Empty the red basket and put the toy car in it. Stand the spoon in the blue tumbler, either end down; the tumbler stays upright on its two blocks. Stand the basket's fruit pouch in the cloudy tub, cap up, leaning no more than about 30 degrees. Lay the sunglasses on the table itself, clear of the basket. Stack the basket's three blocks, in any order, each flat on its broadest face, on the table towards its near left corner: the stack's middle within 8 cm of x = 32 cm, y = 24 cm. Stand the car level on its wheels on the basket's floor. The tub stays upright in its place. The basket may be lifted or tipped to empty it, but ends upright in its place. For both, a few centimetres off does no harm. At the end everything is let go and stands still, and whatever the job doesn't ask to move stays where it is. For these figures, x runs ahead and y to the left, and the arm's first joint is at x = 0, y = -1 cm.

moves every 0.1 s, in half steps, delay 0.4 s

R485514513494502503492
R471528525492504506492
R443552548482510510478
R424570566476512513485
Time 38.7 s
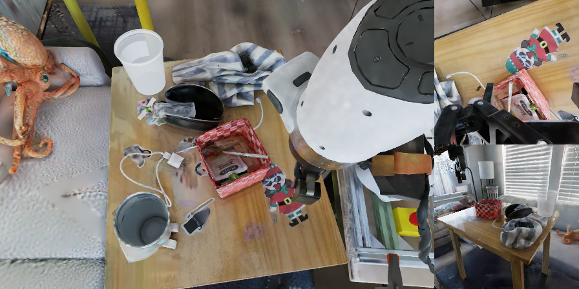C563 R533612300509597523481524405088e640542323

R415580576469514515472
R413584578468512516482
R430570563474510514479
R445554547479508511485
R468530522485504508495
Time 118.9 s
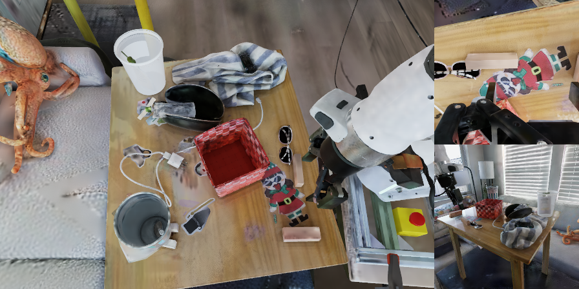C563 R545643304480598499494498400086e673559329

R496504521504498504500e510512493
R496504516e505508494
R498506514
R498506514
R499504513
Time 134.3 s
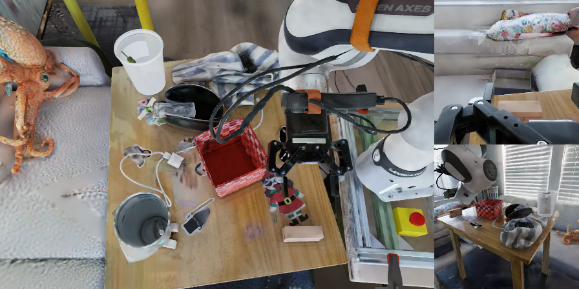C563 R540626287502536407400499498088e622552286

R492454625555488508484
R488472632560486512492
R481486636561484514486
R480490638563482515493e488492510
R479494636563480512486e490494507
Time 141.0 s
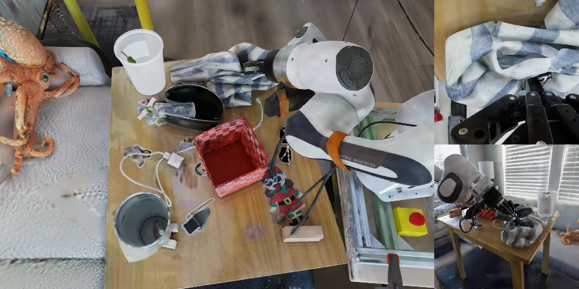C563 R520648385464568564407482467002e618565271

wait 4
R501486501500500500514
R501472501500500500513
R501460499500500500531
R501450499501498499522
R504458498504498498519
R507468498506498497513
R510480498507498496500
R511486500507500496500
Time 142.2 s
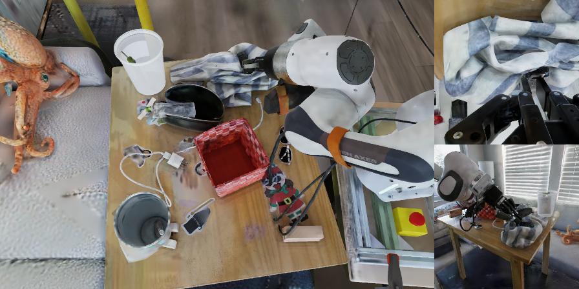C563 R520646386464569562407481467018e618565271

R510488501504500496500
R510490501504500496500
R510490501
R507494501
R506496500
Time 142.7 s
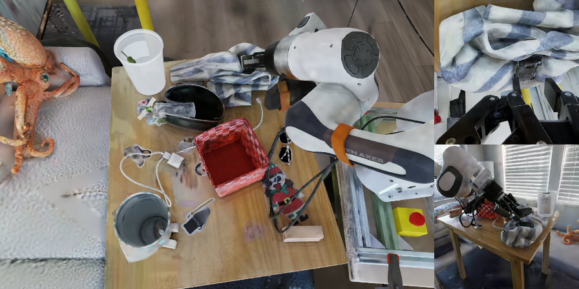C563 R519643385463569562408481467034e620567270

R506502500
R506504500
R503504500
hold
hold
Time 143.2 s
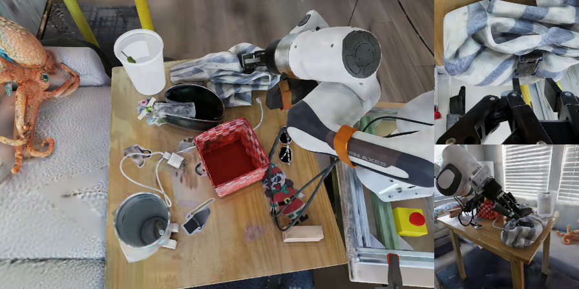C563 R520641385464569563408483466034e622569268

hold
hold
R490510502501506499500
R483518503503512494500
R483520503503512494500
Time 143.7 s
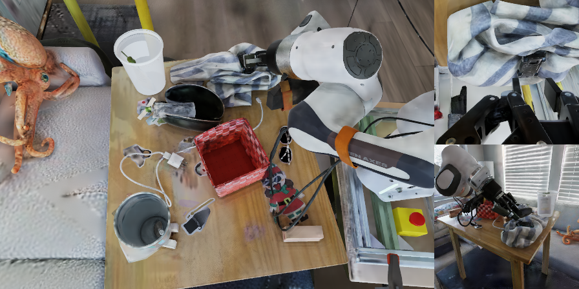C563 R521641386464569564407483466034e622569268

R483520509504510493500
R486518512504508496500
R489514509503506497500
R489516506e467518488
R489516506e470516491
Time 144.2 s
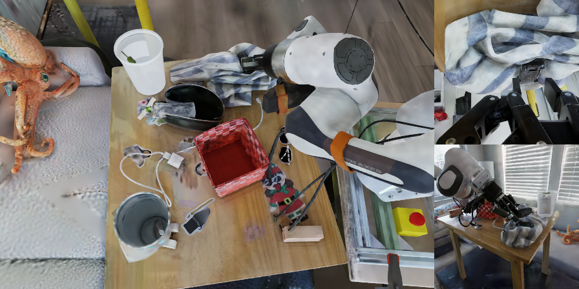C563 R520644385467569564406484470034e620571267

R489514506
R489514506
R487516505
R487514505
R487510505
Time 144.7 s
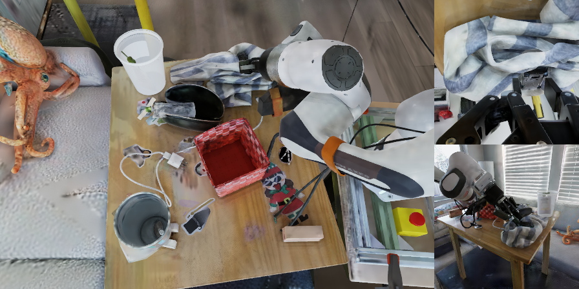C563 R520647386471569566405486472034e617572265

R487508505
R489508503
R489508503
R489508503
R489508503
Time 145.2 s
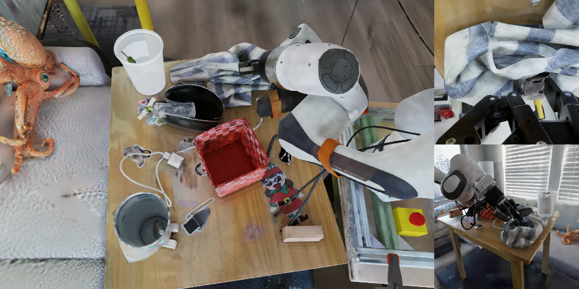C563 R520648386471569566405487473034e615573265

R492506500
R496506499
R497504497
R498504496
R500504497
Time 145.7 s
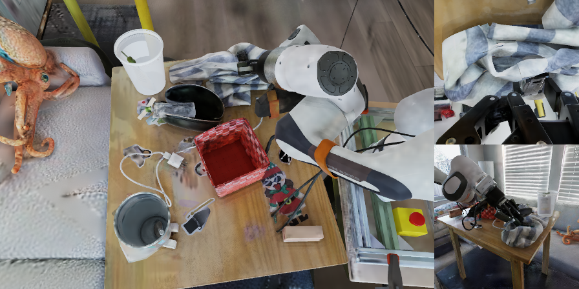C563 R519649386471568567405485473034e614574265

R500504497
R500504497
R500504497
R500504497
R500504497
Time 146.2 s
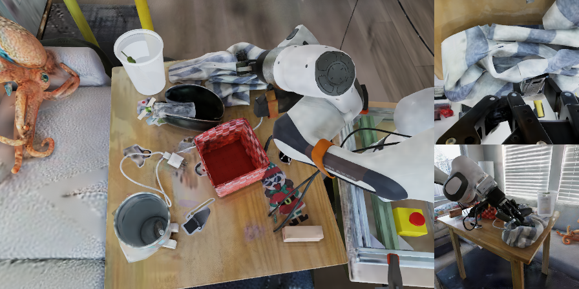C563 R518649387471568567405486473034e612574265

R500504497
R500504497
R498494496499498499500
R498484496498498496500
R497484494498494490500
R494486495500492483500
R496486496501494484500
R500484500501496490500
R504490504503500494500
R507496507e498514490
R506500508
R506504508
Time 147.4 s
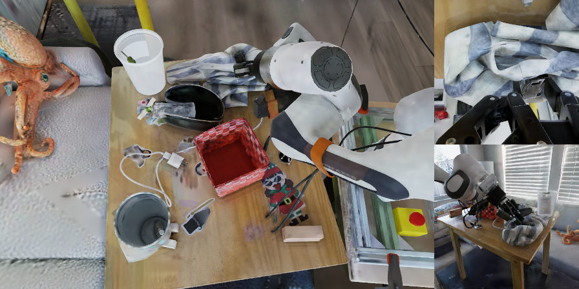C563 R517649385472571565405490469034e612573265

R506504508
R507502507
R506502505
R506502505
R506502505
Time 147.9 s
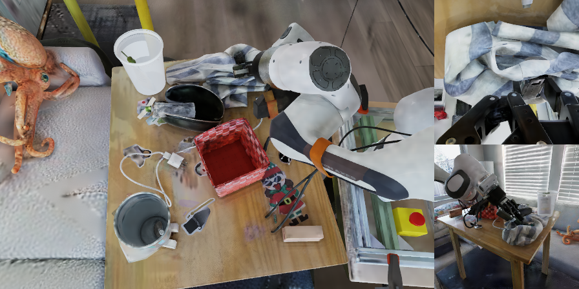C563 R517649385472571565405491468034e612573265

R506502505
R506502505
R506500505
R507500507
R506500505
R506500505
R506500505
R506500505
R512500508
R516500509
R523500511
R527500512
R532500513
R537500516
R537498516
R536494515e517514488
R533490512502504504500e519514488
R530486512502504507500
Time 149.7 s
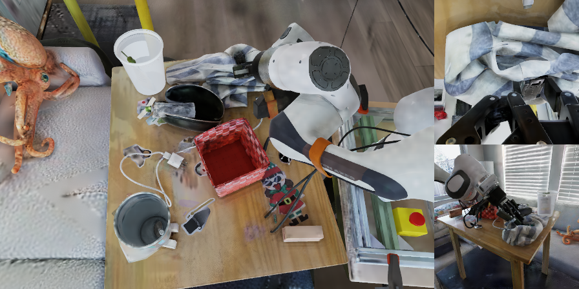C563 R517649385472571564406492468034e612573265

R529482510500506508500
R529478510502506510500
R526480511502504507500
R524480509503504506500
R521482509504502504500e519516488
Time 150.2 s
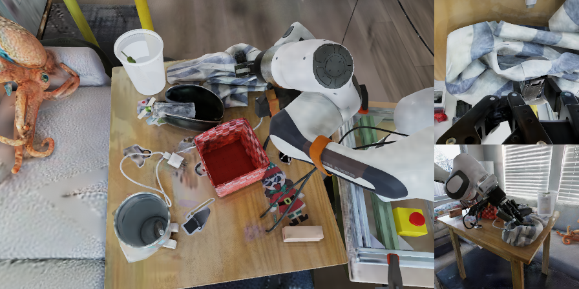C563 R518649385471572564406489469034e612573265

R519482509506502503500
R519482509506502503500
R519482509507502501500
R517482511507502501500
R514484508
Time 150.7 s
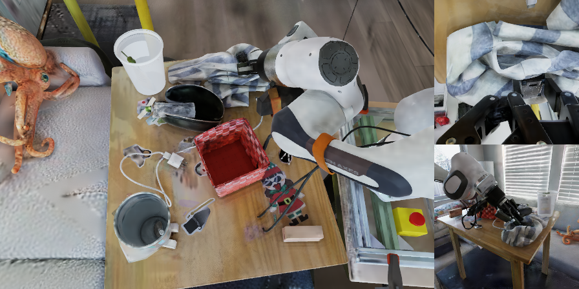C563 R519649385470572563405486471034e614573265

R507486507
R500490503
R497494500
R494496500
R494500497
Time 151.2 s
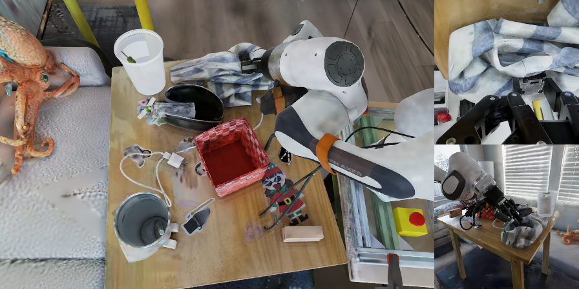C563 R521648387470570564405486471034e615575264

R494500497
R494502497
R494502497
R494502497
R496502499
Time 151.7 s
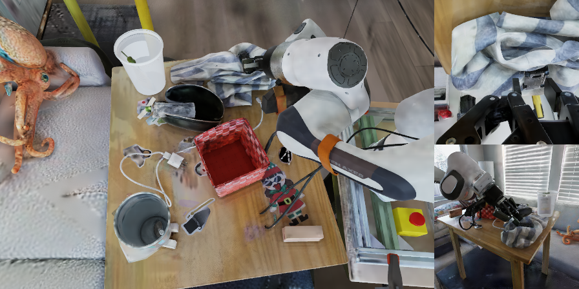C563 R522647387470569566405486471034e616576263

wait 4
R494502500
R489502500
R490504502
R492508503
R494514503
R497518503
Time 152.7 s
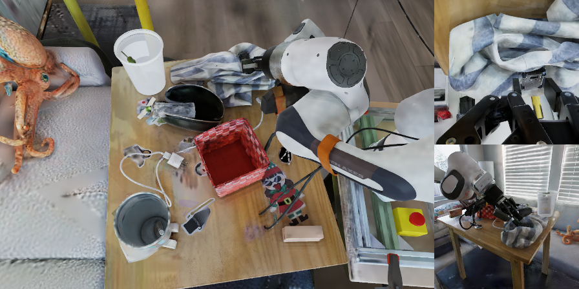C563 R521647386470570565405486471034e616576263

R496522502
R496522502
R496516502e483502500
R494512503e486502500
R494508503
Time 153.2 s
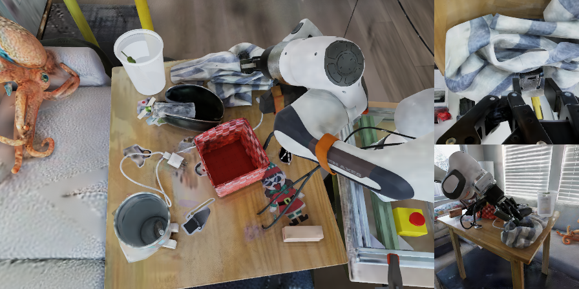C563 R520647387470570565405486471034e615576263

R496506504
R497506503
R497506503
R500504503
R500504503
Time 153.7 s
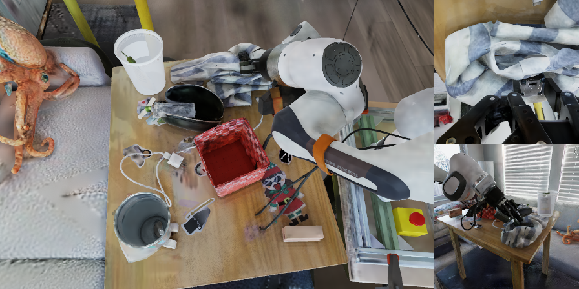C563 R520649386470571564405485472034e614576263

hold
hold
hold
hold
hold
